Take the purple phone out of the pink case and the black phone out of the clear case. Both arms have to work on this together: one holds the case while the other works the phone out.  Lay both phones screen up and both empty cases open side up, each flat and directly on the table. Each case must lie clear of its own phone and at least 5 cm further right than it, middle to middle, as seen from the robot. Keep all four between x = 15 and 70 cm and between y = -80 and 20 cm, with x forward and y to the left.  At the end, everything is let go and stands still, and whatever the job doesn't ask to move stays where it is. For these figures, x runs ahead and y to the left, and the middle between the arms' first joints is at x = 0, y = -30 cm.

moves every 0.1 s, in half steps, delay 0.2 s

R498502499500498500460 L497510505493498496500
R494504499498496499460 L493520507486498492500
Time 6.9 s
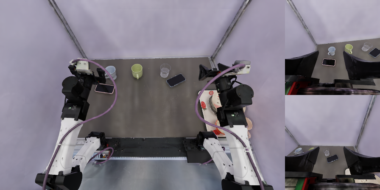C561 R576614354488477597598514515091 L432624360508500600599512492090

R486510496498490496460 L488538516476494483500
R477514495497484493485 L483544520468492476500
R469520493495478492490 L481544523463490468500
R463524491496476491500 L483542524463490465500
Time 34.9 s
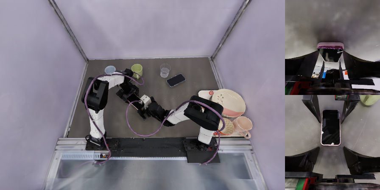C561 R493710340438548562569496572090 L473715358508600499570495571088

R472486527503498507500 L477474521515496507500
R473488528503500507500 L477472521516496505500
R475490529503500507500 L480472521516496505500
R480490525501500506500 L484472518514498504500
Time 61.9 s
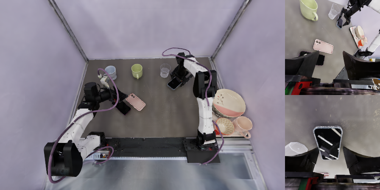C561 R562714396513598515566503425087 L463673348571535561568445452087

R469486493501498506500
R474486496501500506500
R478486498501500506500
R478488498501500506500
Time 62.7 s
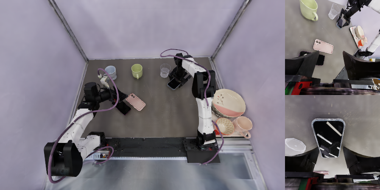C561 R559714394511599512567502426087 L463673348571535561568445452087

R490502501
R490502501
R490502501
R490502501
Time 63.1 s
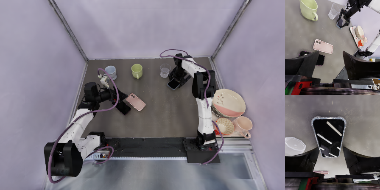C561 R559714394511599513567502426087 L463673348571535561568445452087

R490502501
R490502501
R492502502
R492502502
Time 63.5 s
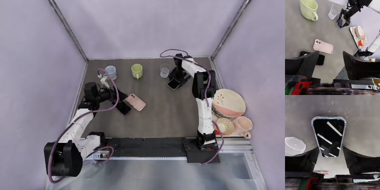C561 R559714394511598513567503426087 L463673348571535561568445452087

R492502502501500503473
R492502502501500503473
R493502503501500503480
R495502504501500503486
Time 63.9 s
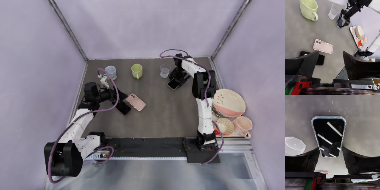C561 R558714393511598513567502426078 L463673348571535560568445452087

R495502504501500503486
R495502504501500503486
R493488500 L506496499498500496460
R490474496501498506490 L512492496496500491460
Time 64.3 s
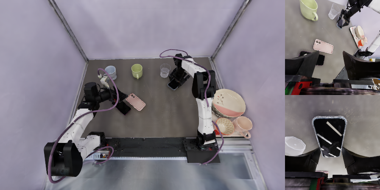C561 R558714393511598513567502426076 L463673348571535560568445452087

R478452482502490515490 L526484492492498479461
R467432466503482525490 L538476488489498468488
R453412447506474536490 L543470487487498459492
R449396442509468543490 L546460486490498456500
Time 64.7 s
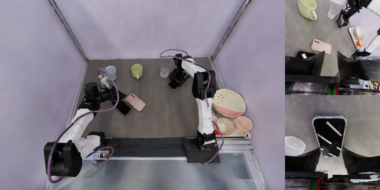C561 R557714393509599513567504426076 L465673347573535559566441454042

R464406464512474531490 L535458493495498466500
R468404476518472532490 L535454493496500465500
R467408473519470533490 L535452493494502464500
R476428474515476526490 L528460494497502470500
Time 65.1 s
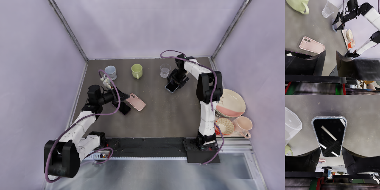C561 R550706383490599512573515433076 L471672345577527558556427461038

R473418467515474528490 L532462489494504468500
R470410469519470533490 L536462492492504464500
R462404455521466539490 L542464489486506458500
R456396449523462542490 L543462487484508457500
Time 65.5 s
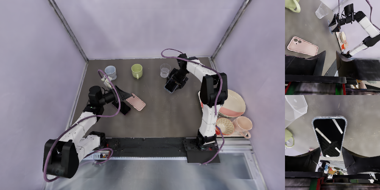C561 R545699378476596513576527441076 L476668343580519556544418464038

R453394450527462545490 L542454489485510456500
R452394452528460546490 L541448487485510456500
R449398450528460546490 L541448487485512456500
R449398450528460546490 L539450486485512456500
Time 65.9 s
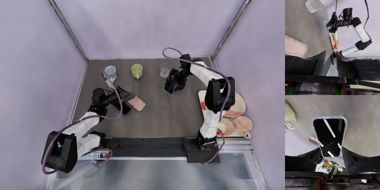C561 R539690369458590513577543454076 L483666341585510551527408473038

R448400447527460547490 L539448486484514457500
R449398445529460548490 L537448485486514458500
R449398445531460549490 L534446486486514458500
R450396443531460549490 L534446486486516458500
